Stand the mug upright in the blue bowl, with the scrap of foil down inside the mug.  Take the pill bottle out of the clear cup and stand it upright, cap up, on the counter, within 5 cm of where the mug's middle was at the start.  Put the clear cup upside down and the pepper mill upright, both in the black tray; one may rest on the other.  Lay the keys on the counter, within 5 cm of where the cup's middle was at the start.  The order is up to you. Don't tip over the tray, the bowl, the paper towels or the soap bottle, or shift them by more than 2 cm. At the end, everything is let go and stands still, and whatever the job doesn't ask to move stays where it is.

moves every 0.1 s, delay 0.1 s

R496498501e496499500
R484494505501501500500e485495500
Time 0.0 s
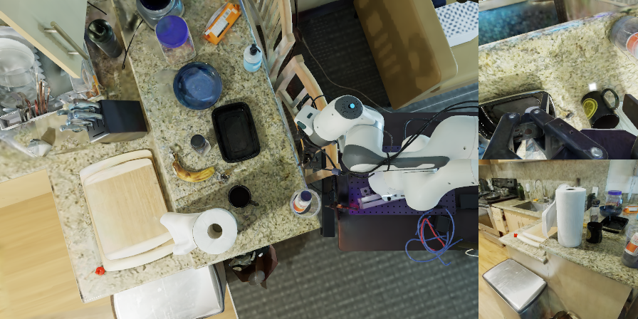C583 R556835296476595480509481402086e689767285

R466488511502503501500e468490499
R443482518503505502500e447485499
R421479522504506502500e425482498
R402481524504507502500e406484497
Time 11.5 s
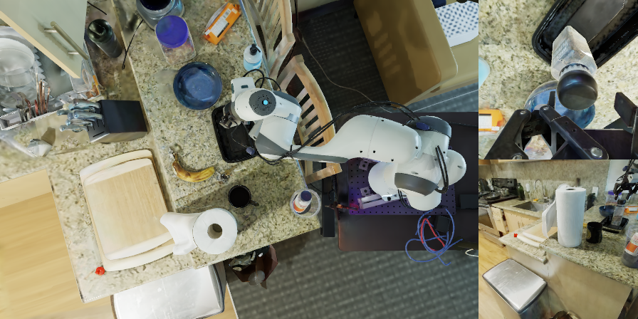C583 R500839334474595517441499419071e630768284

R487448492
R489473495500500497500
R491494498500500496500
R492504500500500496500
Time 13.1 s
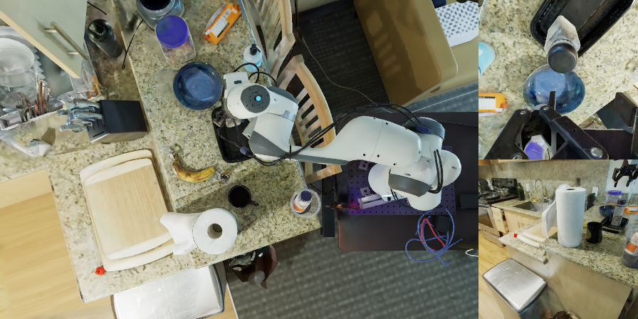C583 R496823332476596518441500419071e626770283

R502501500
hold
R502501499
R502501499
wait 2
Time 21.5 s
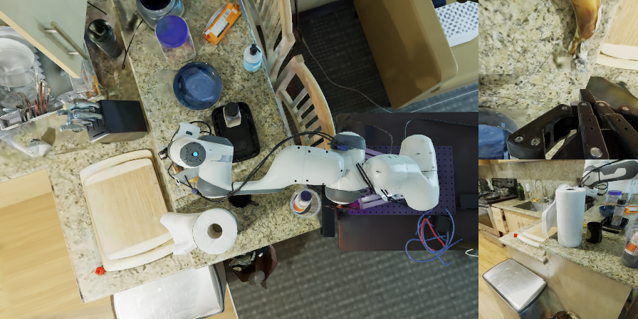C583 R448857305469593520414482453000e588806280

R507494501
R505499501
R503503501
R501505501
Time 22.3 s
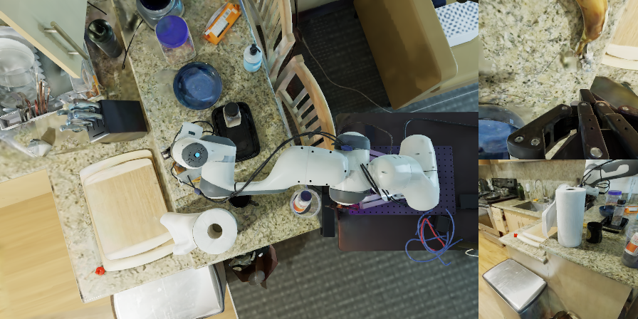C583 R451856305471593521413484453000e590803279

R496499500
R496499500
R496499500
R496499500
R497499500
R497500500
R498501501
R498502501
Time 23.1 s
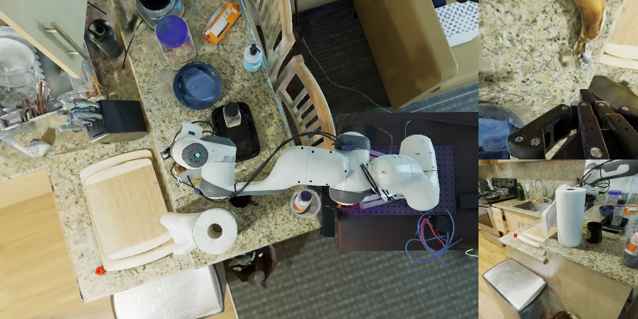C583 R450855305470593521413483453000e590803279

R498502501
R498502501
hold
hold
hold
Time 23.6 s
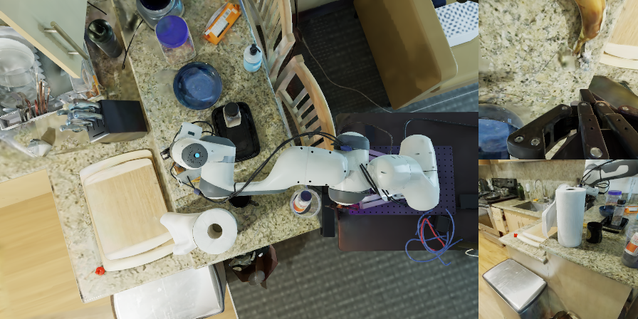C583 R450856305470593522413483453000e589803279

hold
hold
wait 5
R493513497502494499540
R486526495504487499540
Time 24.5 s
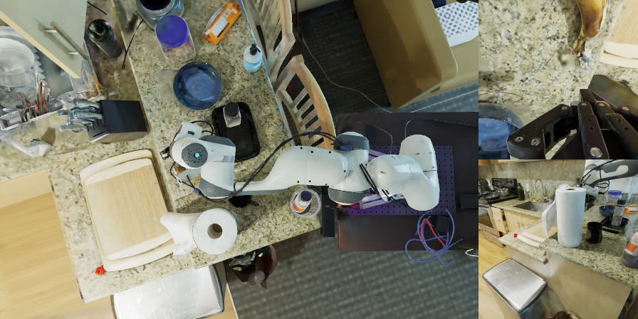C583 R450856306470593522414483452001e589804279

R484528495505487499540
R480535495506485499533
R478536496507483499524
R480529497506484500516
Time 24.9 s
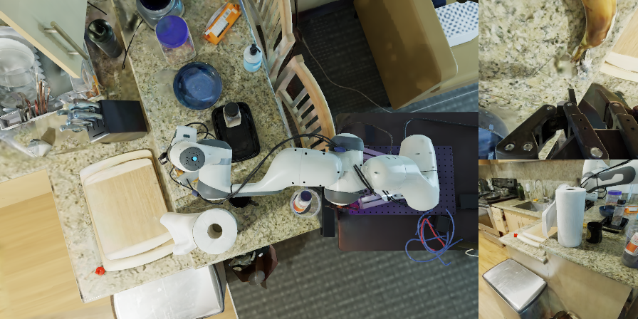C583 R446865304469592522421487441031e587809279

R482528499505487500508
R486525501504489500500
R489519501503492500500
R491517501502495501500
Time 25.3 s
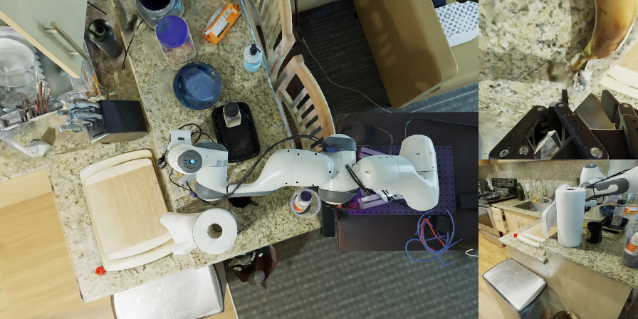C583 R442875304467592522429491430043e584816280

R493514501502497501500
R494512500
R495510500
R495509500
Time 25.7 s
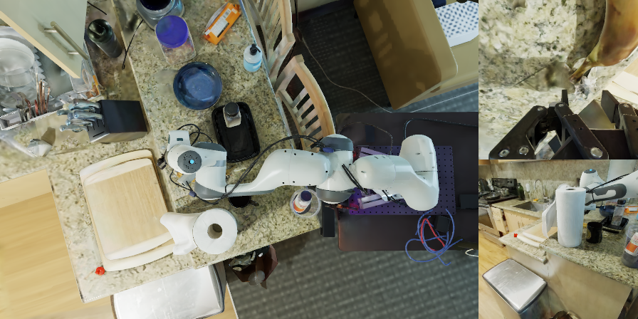C583 R440880305466591522431492429043e582820281

R496507500
R496507500
R496506500
R496505500
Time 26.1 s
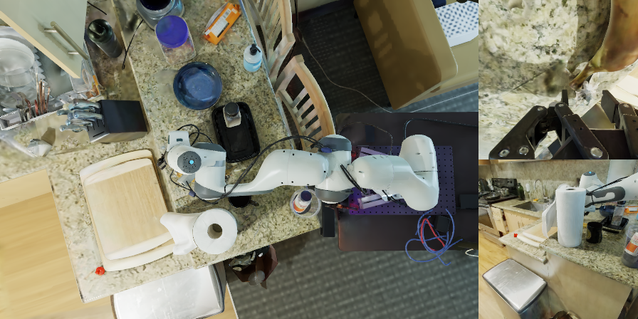C583 R440882305466591523431492428043e582822281

R496505500
R497503499
R498501499
R498501498500499500460
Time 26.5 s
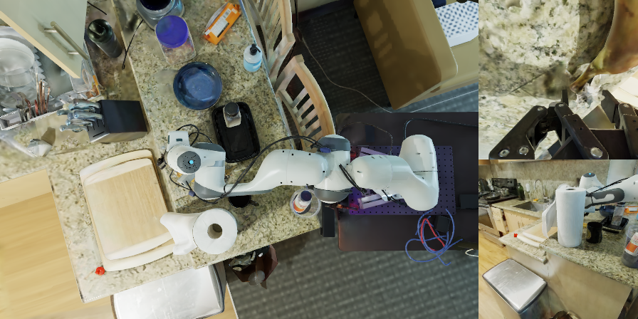C583 R439884305466591523431492428043e581823281

R499501498500499500460
R499501498500499500460
R500502498500499500467
R500502499500499500470
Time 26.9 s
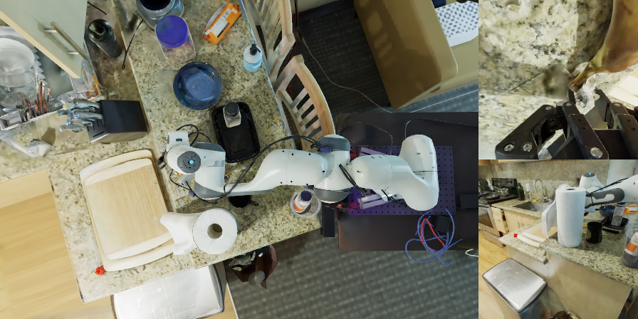C583 R439883305466591523431492428029e581824281

R500502499500499500470
R500502499500500500470
R500502499
R501502499
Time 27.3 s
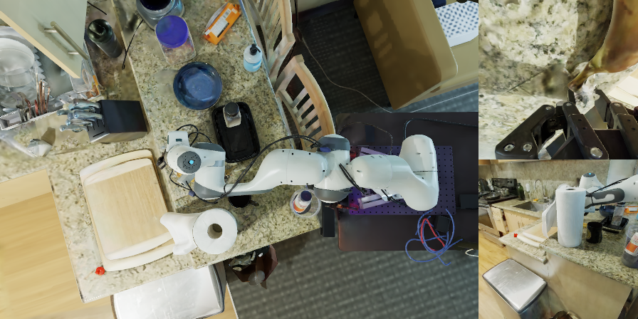C583 R439883305465591523432492427029e582823281

R501502499
R501502499
R501502499
R501502500
R501502500
R501502500
R501502500
R501502500
R501502500
R501502500
R501502500
R501502500
R501502500
R501502500
R501502500
R501491500
R501481500
R507461499
R514441498
R525424497
R538417496
R537436497500500496490
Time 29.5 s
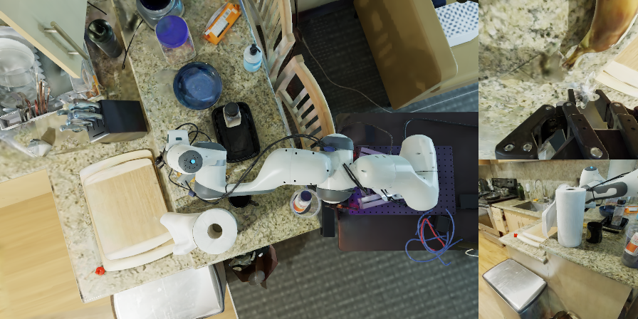C583 R439872304462590523432490427029e583817281

R532459498500500495490
R524479501500500496490
R517491504501500496490
R512493505
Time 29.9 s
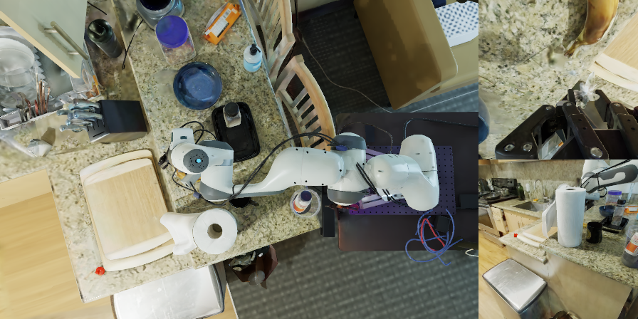C583 R445861303464591522431490428029e588805279

R509489504
R507486503
R506488502
R504492501
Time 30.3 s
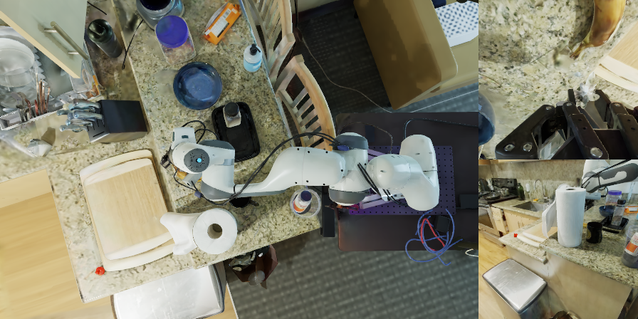C583 R447860303465591522431491428029e589804279

R502498500
hold
R499504500
R498503500
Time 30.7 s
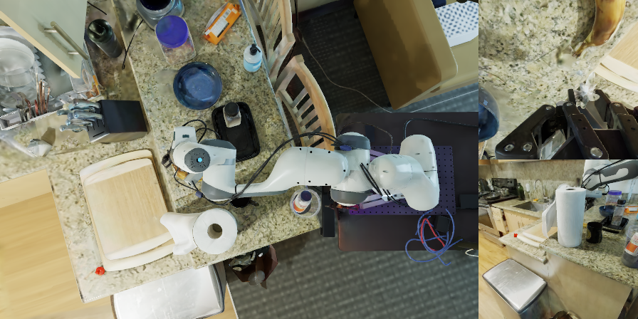C583 R448858304466591523431493428029e590802279

R497501500
R497500500
R497500500
R497500500
R497500500
R497500500
R509498492498497502490
R522496484496495503490
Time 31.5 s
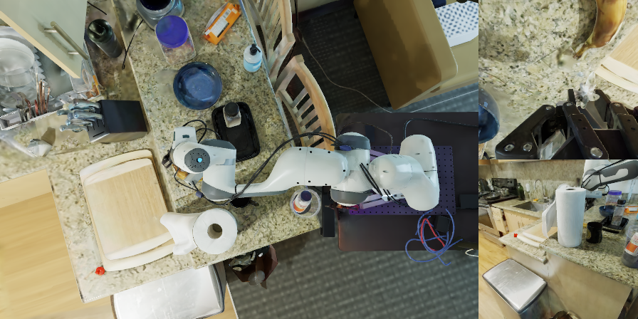C583 R448859303466591523432493428029e591801279

R530495480495494503490
R543493474494489501490
R551491470494485498490
R553492469494483497490
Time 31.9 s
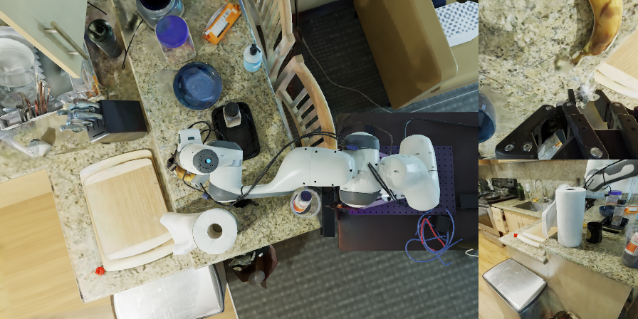C583 R452858300463591519437491423029e596794278

R555493468494483496490
R555494468494482496490
R555495467495482496490
R543496475495487498490
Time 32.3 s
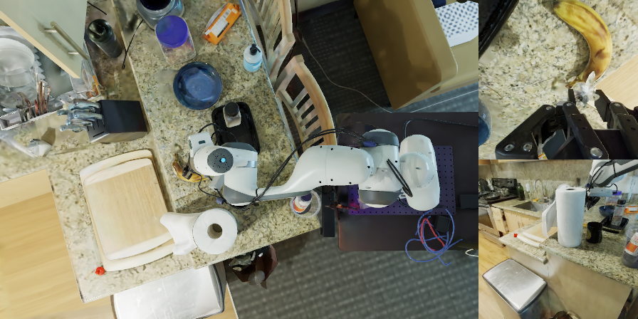C583 R465856292466593510451491414029e606783277

R542496475496487498490
R543497474496486497490
R547497471497484497490
R539496476497488497490
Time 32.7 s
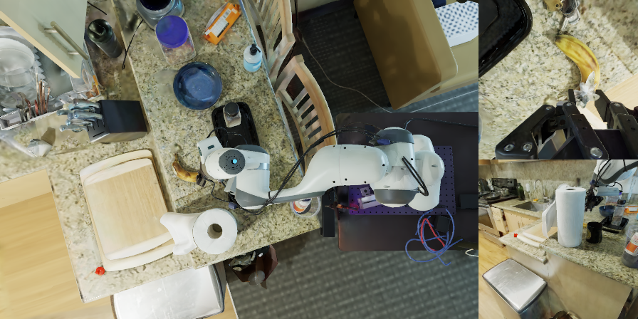C583 R475855285469595504463492407029e614776277

R541495475497487496490
R544495473498486494490
R547496470498485493490
R550496467499483491490
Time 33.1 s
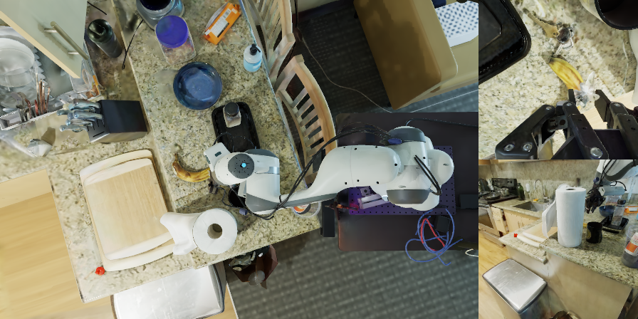C583 R484854278473596500476493403028e621772277

R548496468499483491490
R544496471499485491490
R533497479499490494490
R528498482499493494490
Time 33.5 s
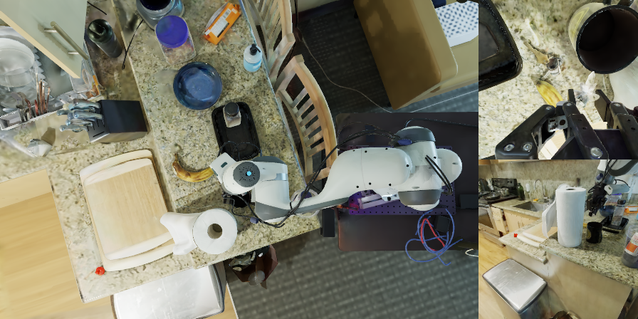C583 R495853270481598498491496400028e626769276

R525499484500494495490
R524499485500495495490
R522498486500496495490
R520497488500497496490
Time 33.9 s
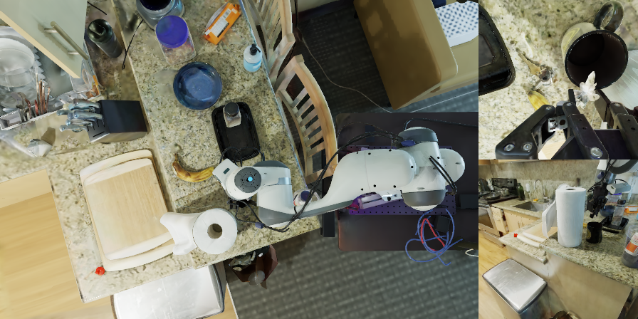C583 R500853265486599497497497400028e628769276

R518497490501497497490
R517497492501498497490
R517498492501498497490
R517498493501498497490
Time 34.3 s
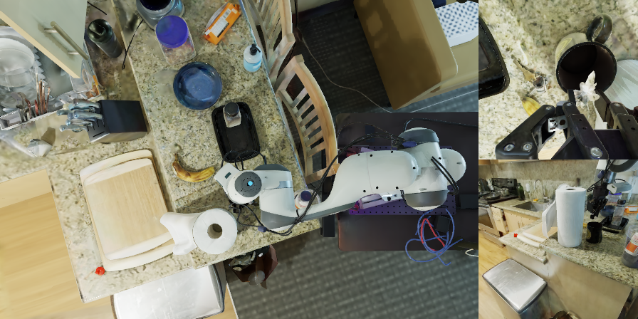C583 R503853263489599497499497400028e629768275

R514498495501498498490
R512498497
R510498499
R510498500
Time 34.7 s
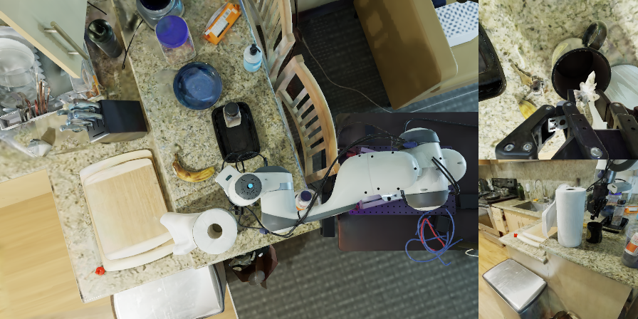C583 R505853261491600497500497400028e629768275

R509498500
R509498500
R508497500
R506498500
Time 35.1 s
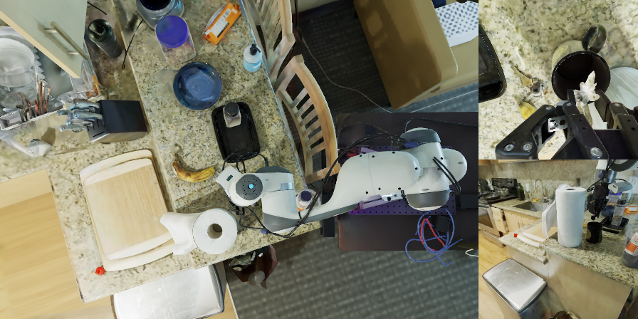C583 R506853261492600497501497400028e630768275

R503499500
hold
hold
R498501501
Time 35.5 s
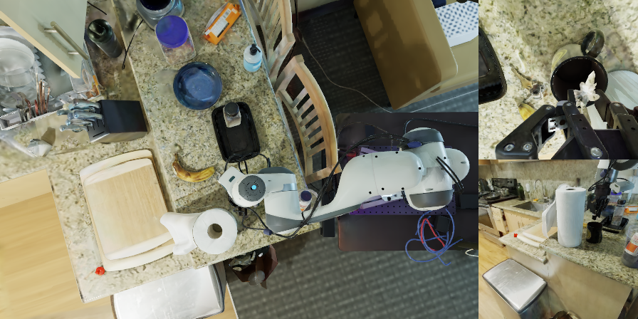C583 R507852261492600498502498400028e631767275

R498501501
R498500500
R498500499
R498500499
R498500499
R498500500
R498500500
R498514499499499499490
R497528498498497499490
R497536497498497499490
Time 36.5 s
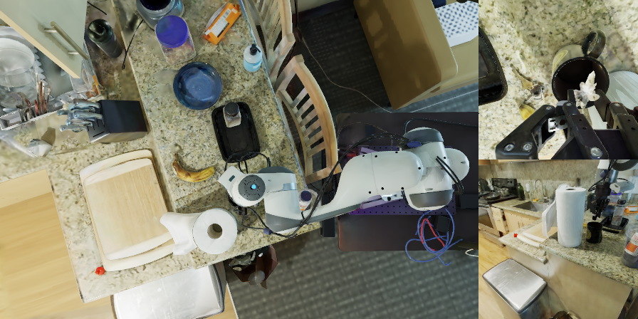C583 R508853261492600498501498400028e631768275

R495539497498497500490
R495534497498498501490
R495527497498498501490
R496520497498498502490
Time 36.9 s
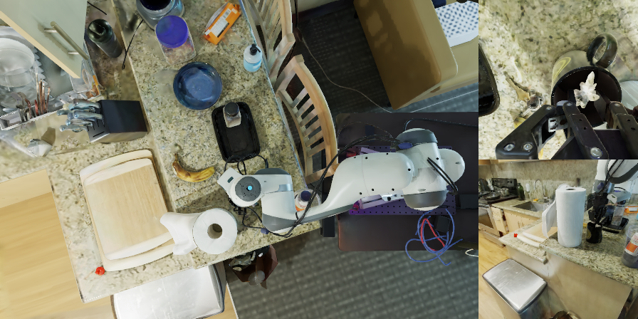C583 R508864261495600498502498400027e628769275

R497516497498498502473
R497513497497498502473
R497511497497498502473
R496510497497498502490
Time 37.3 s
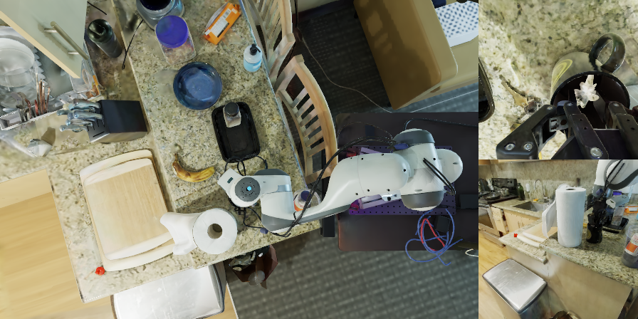C583 R507868261495600498503498400026e626769275

R496509497497498502490
R496507497497499502490
R496505496497499502490
R496504496497499502514
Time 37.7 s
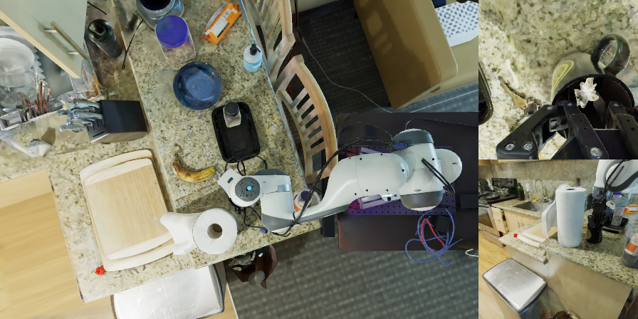C583 R507870261495600498503498400026e626770275

R496503496497499502508
R497503496497499502508
R498503497
R499503499
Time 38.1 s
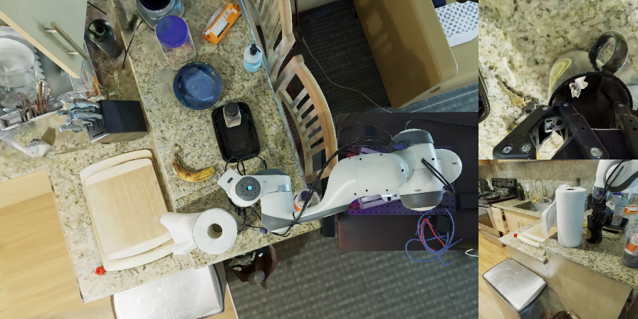C583 R507870261494600497503497400034e626770275

R500502500
R501502501
R501502501
R501502501
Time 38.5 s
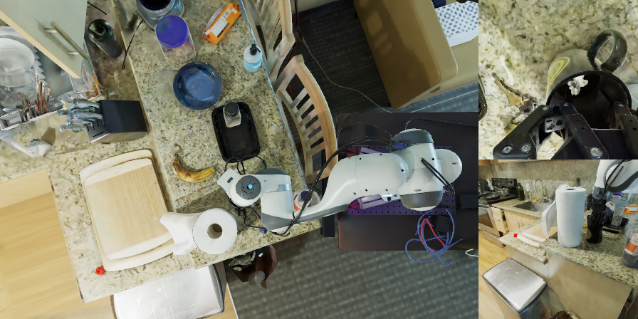C583 R506870260493600495504495400034e626770275

R501502501
R501502501
R502490501
R503479502
R504462508501499504500
R505446513502499509500
R507449517502499511500
R509460518503499511500
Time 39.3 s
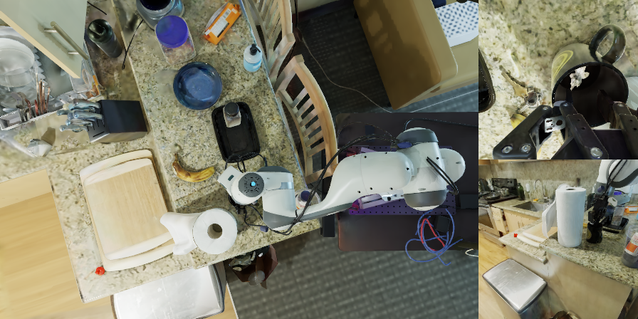C583 R505863262488599495504495400034e629768276

R510475518503499510500
R508485516503499509500
R506489514503499508500
R505489513503499507500
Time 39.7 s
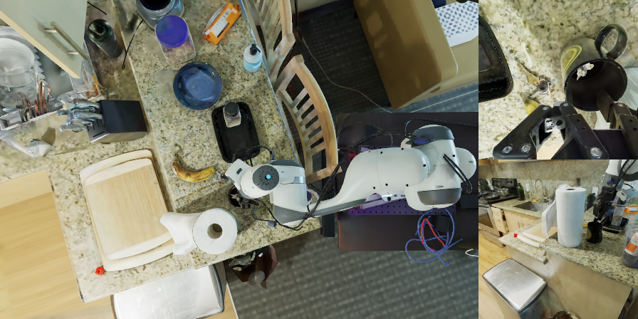C583 R507857266479598495505496400034e637765277

R505487512503499507500
R504486512504499507500
R504486510503499506500
R504487507503499504500
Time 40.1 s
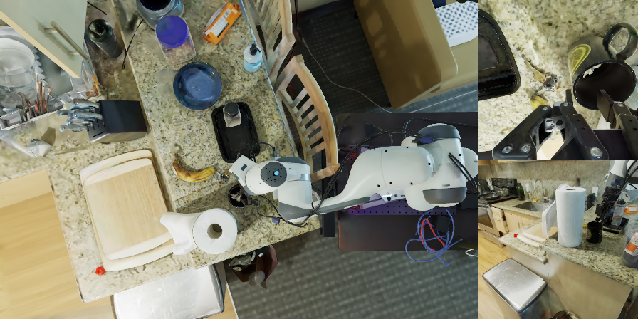C583 R507856269474596496506497400034e640764277

R503488505503499503500
R502489503503499502500
R501490503503500502500
R501490503502500502500
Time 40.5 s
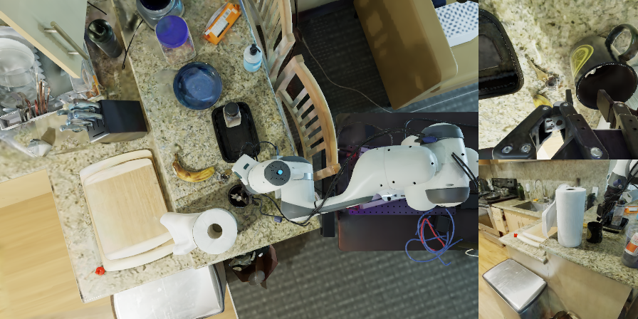C583 R508856270472596496506498400034e642764278

R501491502
R501494501
R501497500
hold
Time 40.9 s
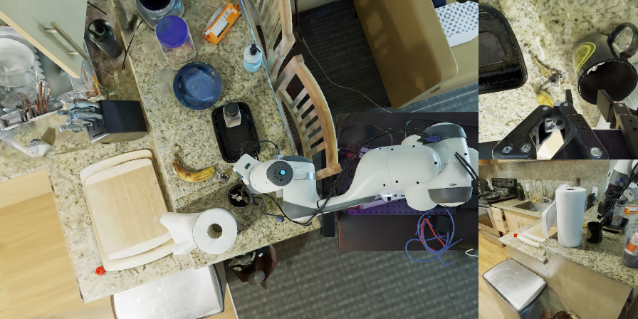C583 R508853271471596498507500400034e643764278

hold
R500501498
hold
hold
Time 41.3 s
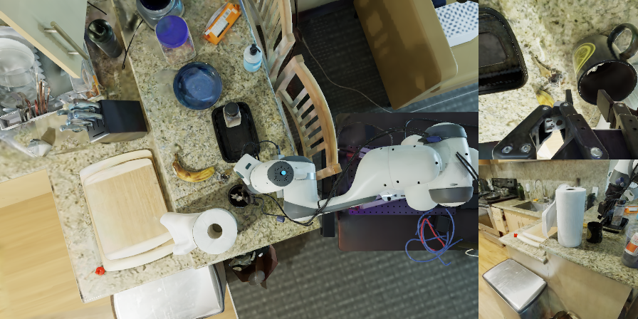C583 R508853271471596498506500400034e644764278

hold
hold
hold
R497513501500499501500
R495527502
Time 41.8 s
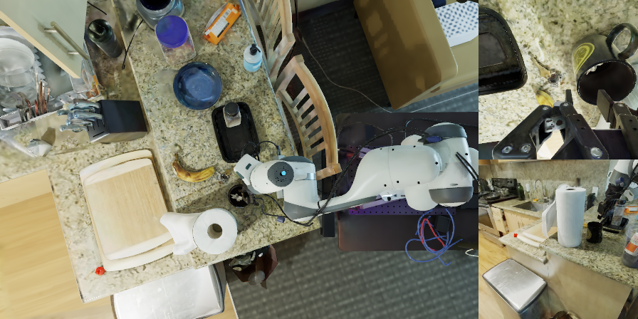C583 R508853271470596498506500400034e644764278

R494534502
R493535501
R493529500
R493523499
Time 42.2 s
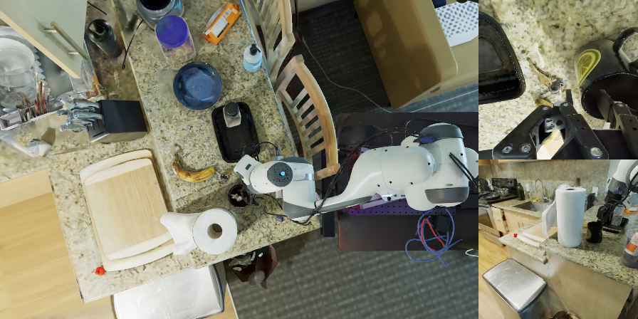C583 R508861271470595498505500400034e641764278

R494517499
R495513500
R495510500
R496508500
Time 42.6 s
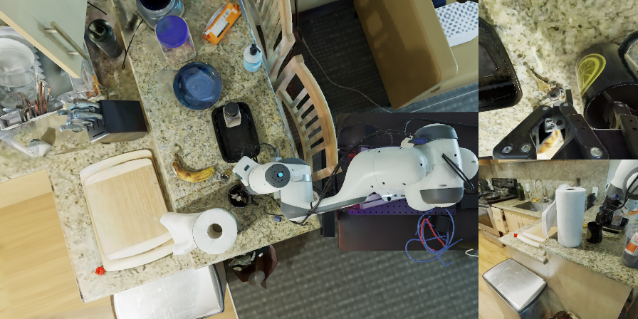C583 R507866271470595498506500400034e638765277

R496506500
R496505500
R496504500500498501465
R497503500500498501465
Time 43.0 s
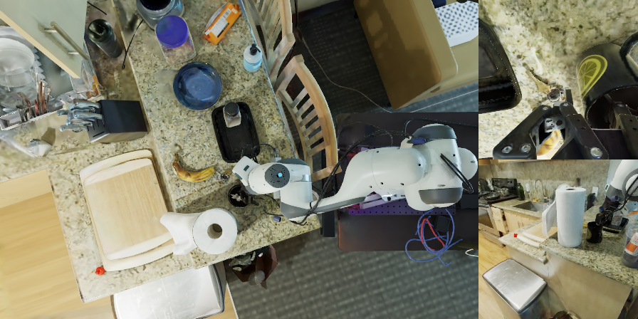C583 R507867271470595498506500400033e638765277

R497503500500498500467
R497503500500498500476
R497503500500498500485
R498502500500499500493
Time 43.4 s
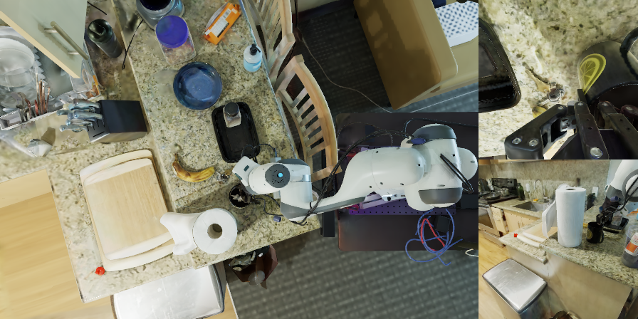C583 R507868271469595498506500400007e638765277

R498502500500499500493
R498503501500500500493
R498503501
R498503501
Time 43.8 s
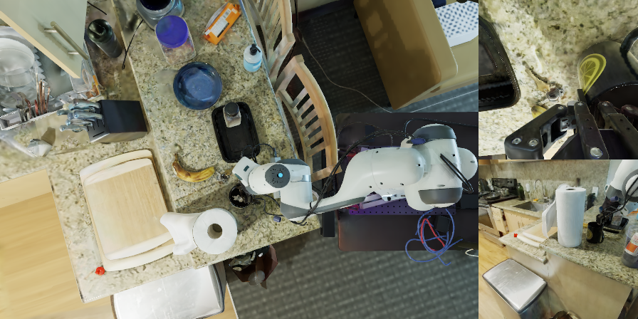C583 R506868271469595498507500400007e638765277

R498503500
R498503500
R499493500
R499483500
R499463500
R500443499
R502445499
R505454498
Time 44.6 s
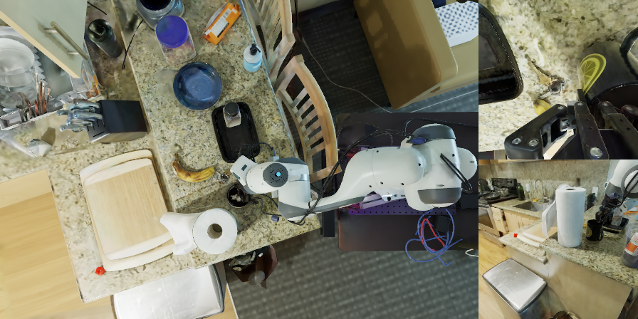C583 R504863271469595498507500400007e637765277

R509468499
R510477499
R510481499
R509481499
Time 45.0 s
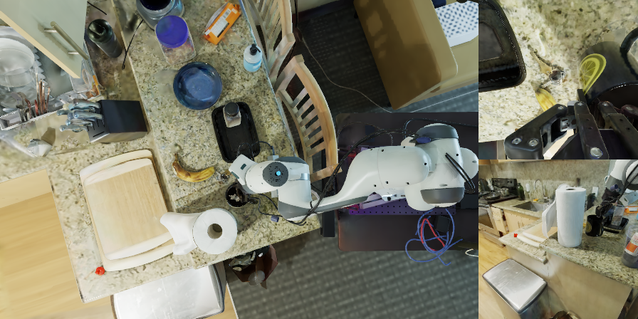C583 R504858271469595498507500400007e639765277

R508481499
R507485499
R504492499
R502499499
